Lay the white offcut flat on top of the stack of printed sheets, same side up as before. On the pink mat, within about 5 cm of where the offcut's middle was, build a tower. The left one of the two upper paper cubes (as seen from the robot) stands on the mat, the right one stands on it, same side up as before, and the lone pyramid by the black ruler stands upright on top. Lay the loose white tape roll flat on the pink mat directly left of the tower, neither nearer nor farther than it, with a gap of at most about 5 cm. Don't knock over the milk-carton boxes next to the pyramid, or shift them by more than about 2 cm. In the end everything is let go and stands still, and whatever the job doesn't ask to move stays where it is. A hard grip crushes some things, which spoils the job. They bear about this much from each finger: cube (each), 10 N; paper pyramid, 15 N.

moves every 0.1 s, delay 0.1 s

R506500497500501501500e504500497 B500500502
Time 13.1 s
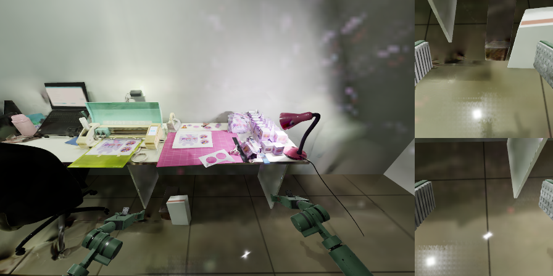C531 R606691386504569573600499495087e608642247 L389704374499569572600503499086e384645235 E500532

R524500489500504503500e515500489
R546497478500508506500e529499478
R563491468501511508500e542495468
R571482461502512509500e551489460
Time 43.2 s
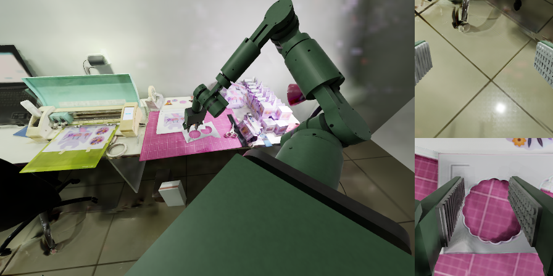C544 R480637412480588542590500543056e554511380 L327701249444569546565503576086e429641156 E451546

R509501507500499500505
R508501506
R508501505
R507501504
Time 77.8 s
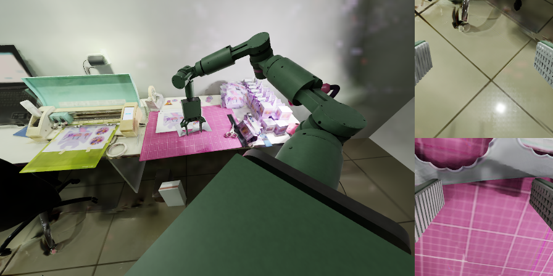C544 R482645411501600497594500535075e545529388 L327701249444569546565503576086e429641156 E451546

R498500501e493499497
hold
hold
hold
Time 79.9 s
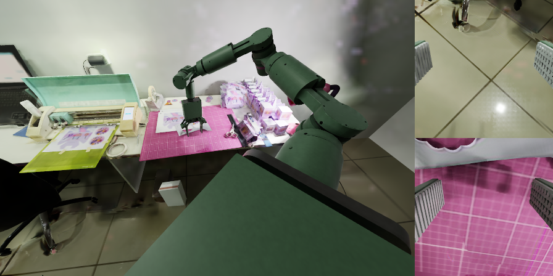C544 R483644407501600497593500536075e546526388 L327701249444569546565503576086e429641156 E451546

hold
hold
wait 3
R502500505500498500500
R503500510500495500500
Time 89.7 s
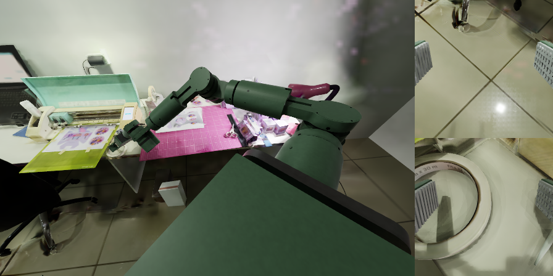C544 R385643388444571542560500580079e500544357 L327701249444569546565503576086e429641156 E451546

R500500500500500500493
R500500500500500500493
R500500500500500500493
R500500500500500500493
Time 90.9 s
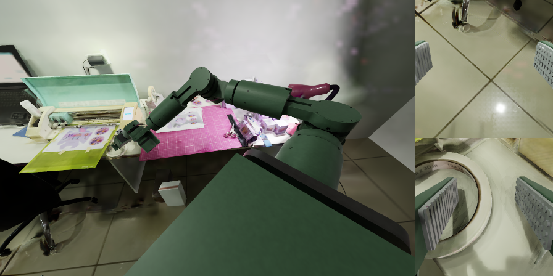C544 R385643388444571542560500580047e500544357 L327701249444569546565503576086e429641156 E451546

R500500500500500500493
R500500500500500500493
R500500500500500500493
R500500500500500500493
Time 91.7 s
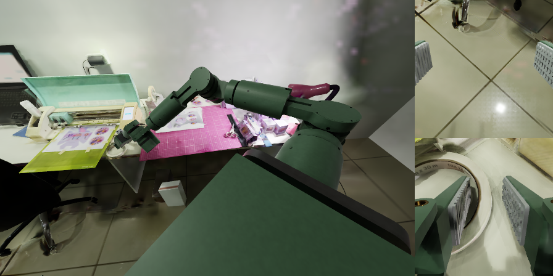C544 R385643388444571542560500580027e500544357 L327701249444569546565503576086e429641156 E451546

R500500500500500500493
R500500500500500500493
R500500500500500500495
R500500500500500500493
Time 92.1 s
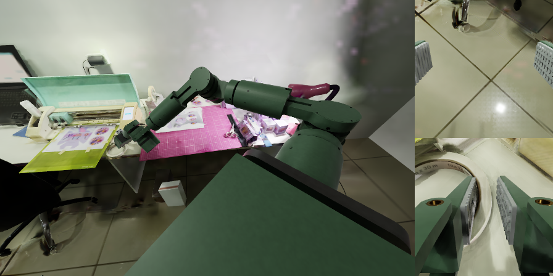C544 R385643388444571542560500580015e500544357 L327701249444569546565503576086e429641156 E451546

R500500500500500500494
R500500500500500500495
R500500500500500500495
R500500500500500500495
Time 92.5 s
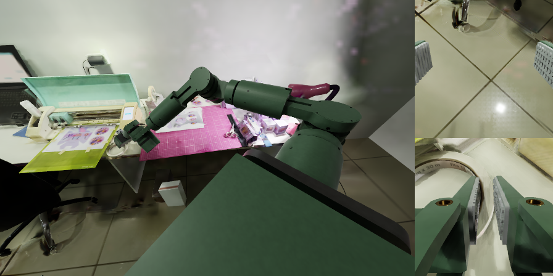C544 R385643388444571542560500580012e500544357 L327701249444569546565503576086e429641156 E451546

R500500500500500500495
R500500500500500500506
hold
hold
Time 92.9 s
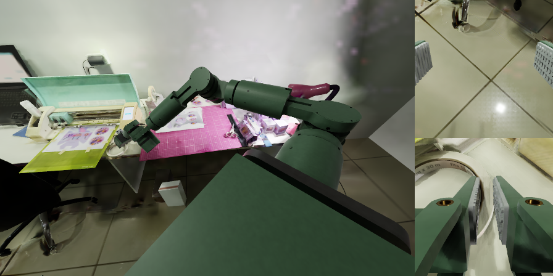C544 R385643388444571542560500580012e501543357 L327701249444569546565503576086e429641156 E451546

hold
R505497502e504495504
R518491506e513482512
R529487508e520473517
R525489507e517478514
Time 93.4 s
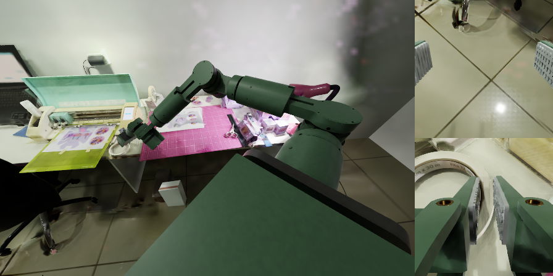C544 R392640390444571542560500580012e504539360 L327701249444569546565503576086e429641156 E451546

R511495503e508490506
R502498501
hold
hold
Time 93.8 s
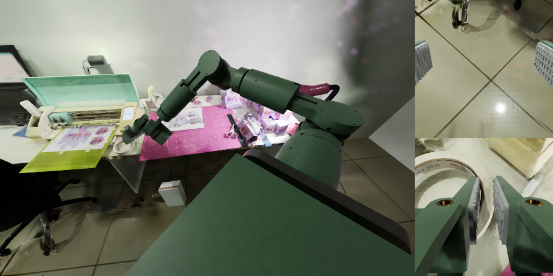C544 R395639391444571542560500580012e507534362 L327701249444569546565503576086e429641156 E451546

hold
R504496499499503500500e501496499
R515486497496510501500e504485496
R531475493494518503500e508471492
R547467489494524503500e512461488
R561464486495527502500e515458484
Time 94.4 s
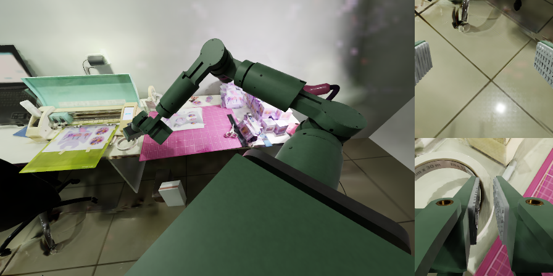C544 R409630388454573550579507561012e510524359 L327701249444569546565503576086e429641156 E451546

R570463487498527501500e517458482
R570466489500524500500e517463482
R559472491502519500500e515471485
R537482495502511500500e510483490
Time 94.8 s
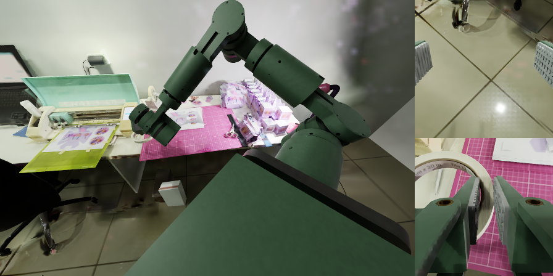C544 R438616384475573563596508528012e516510353 L327701249444569546565503576086e429641156 E451546

R513494498501503500500e505493496
R502499500
hold
hold
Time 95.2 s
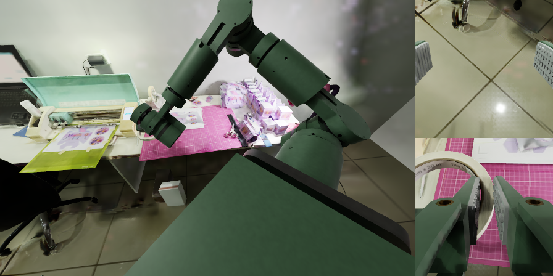C544 R442614383477573564596508526012e517508352 L327701249444569546565503576086e429641156 E451546

hold
R506505501499503500500e499502501
R522519504498510499500e494508503
R542534507497518497500e489516505
R558544507498524496500e485521506
R567545505500527496500e483525506
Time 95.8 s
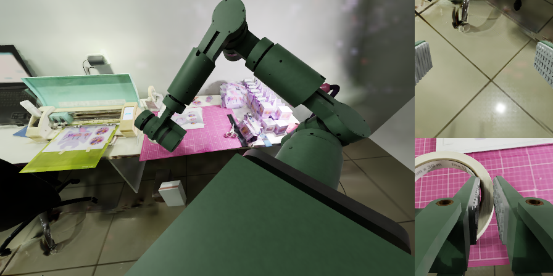C544 R458627386496575566600506500012e514513353 L327701249444569546565503576086e429641156 E451546

R570540502502526495500e484526505
R565532500503523495500e486524504
R552522498503518496500e490520503
R531512498503511497500e493513502
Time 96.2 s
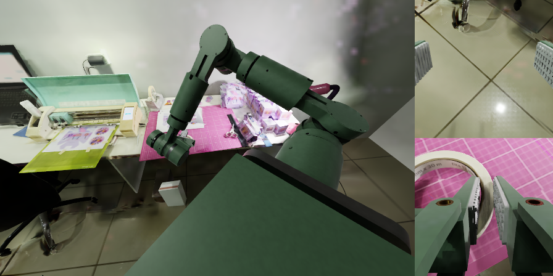C544 R485640386524572565594501465012e508522355 L327701249444569546565503576086e429641156 E451546

R511505499501504498500e497506500
R502502499
hold
hold
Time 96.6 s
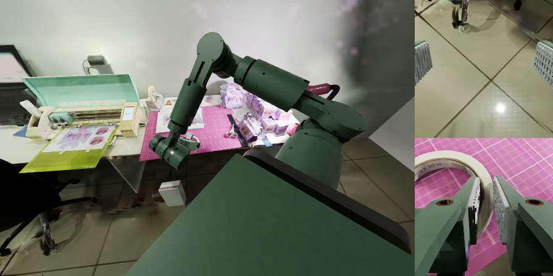C544 R488642386527571565592500462012e507524355 L327701249444569546565503576086e429641156 E451546

hold
R500500500500500500527
R500500500500500500527
R500500500500500500522
R500500500500500500505
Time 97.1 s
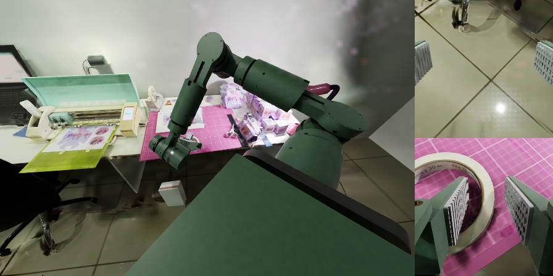C544 R488642386527571565592500462037e507524355 L327701249444569546565503576086e429641156 E451546

hold
hold
hold
R499495497500500500540
R498489494500500500540
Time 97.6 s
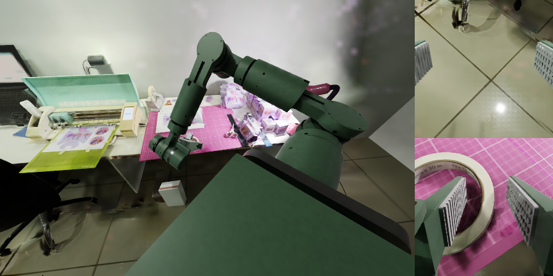C544 R488641386527571565592499461047e507524355 L327701249444569546565503576086e429641156 E451546

R497488494500500500532
R497488494500500500513
R497488493
R498493496
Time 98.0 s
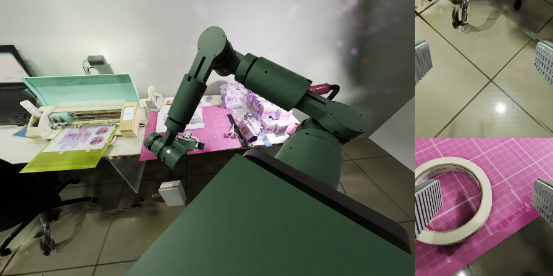C544 R487636383528571565592499461077e508521353 L327701249444569546565503576086e429641156 E451546

R499498499
hold
hold
R502497506501501501500e503498503
R508490522502505501500e510495510
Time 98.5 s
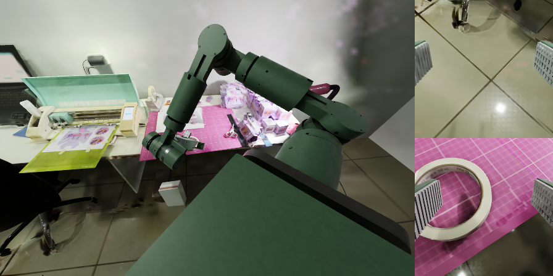C544 R487635383527571565592500461077e510520355 L327701249444569546565503576086e429641156 E451546

R518480543503511502500e520491520
R530471559503516502500e531487528
R544464569503521503500e541485532
R559461573503524504500e550484534
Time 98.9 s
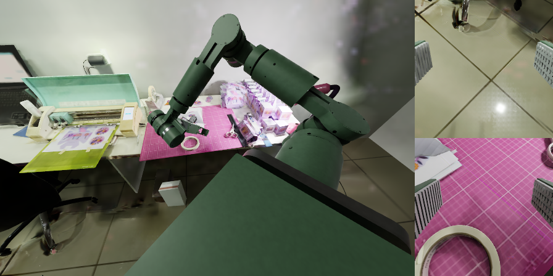C544 R500623407540569560581505441077e522515364 L327701249444569546565503576086e429641156 E451546

R575462571502526504500e559485533
R588465563500528505500e566488531
R596471550498529506500e571492527
R600480536496528506500e572497521
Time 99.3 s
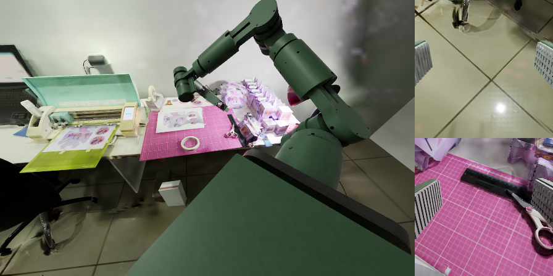C544 R530610432555571544555509417077e544511376 L327701249444569546565503576086e429641156 E451546

R598490522495526507500e571502515
R591498510494523507500e567506510
R579504500493520507500e559509506
R564508494494517506500e548510502
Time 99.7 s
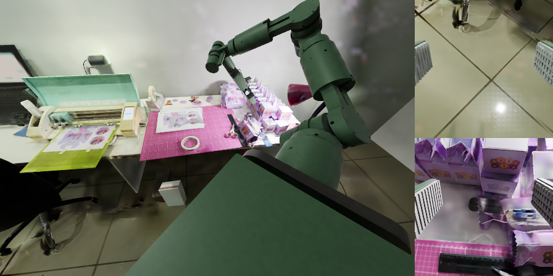C544 R575606440558580513517504402077e575512382 L327701249444569546565503576086e429641156 E451546

R546508492496512505500e536509500
R526506494497507503500e521505499
R509502498499503501500e507502500
hold
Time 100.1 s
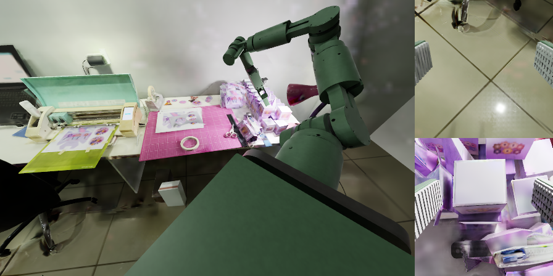C544 R588608438556583503505500400077e586515382 L327701249444569546565503576086e429641156 E451546

hold
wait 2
R504507501500500502500e507502500
R510520502500500505500e517506499
R511522502500501505500e518507499
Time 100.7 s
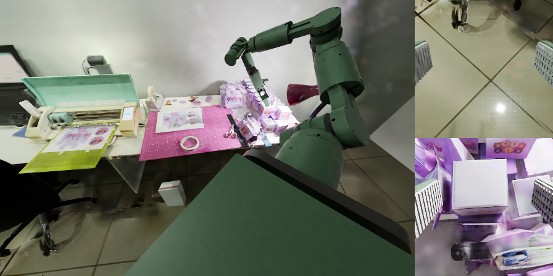C544 R589613438552585503505500400077e588515382 L327701249444569546565503576086e429641156 E451546

R506511501e509504500
R501502500
hold
hold
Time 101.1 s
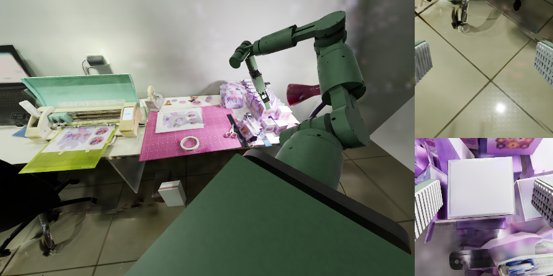C544 R591615438551586502504500400077e592517382 L327701249444569546565503576086e429641156 E451546

hold
R502507500500499502500e505502500
R505521501499499504500e512507500
R506523501499499504500e512509501
R503511500e506504500
R501502499
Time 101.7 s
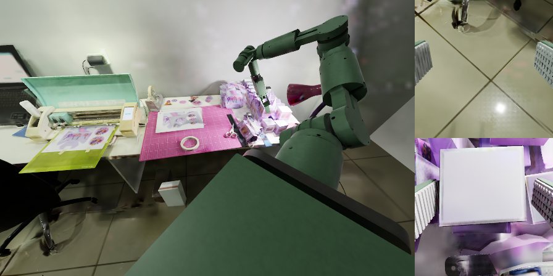C544 R592622439547588502505500400077e595519383 L327701249444569546565503576086e429641156 E451546

hold
hold
hold
R500500500500500500484
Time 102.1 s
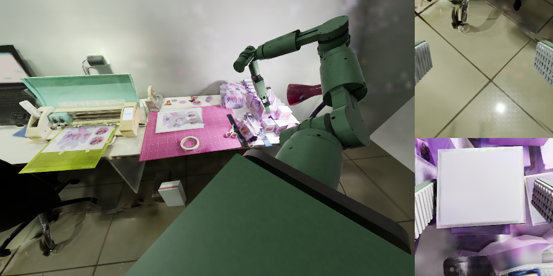C544 R592622439547588502506500400077e596519383 L327701249444569546565503576086e429641156 E451546

R500500500500500500484
R500500500500500500488
hold
hold
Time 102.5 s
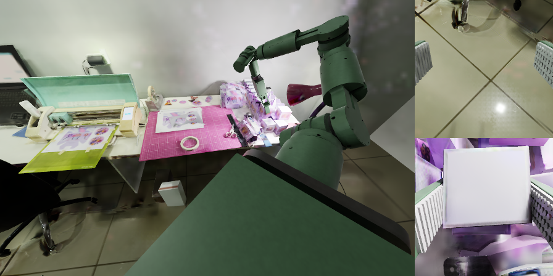C544 R592622439547588503506500400060e595519382 L327701249444569546565503576086e429641156 E451546

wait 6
R490486494e498494497
R473459481e496484491
R472454479e497482489
R486477491e499491494
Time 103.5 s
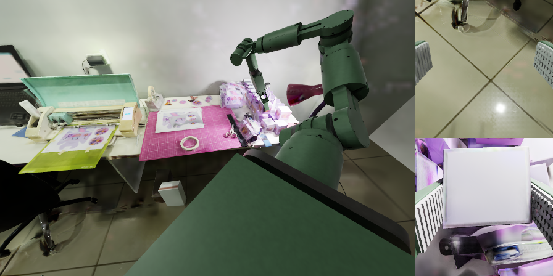C544 R586612433547588502505499400060e595516381 L327701249444569546565503576086e429641156 E451546

R497496499
hold
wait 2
R491499501501498500500e494498501
R466498504503492499500e478492502
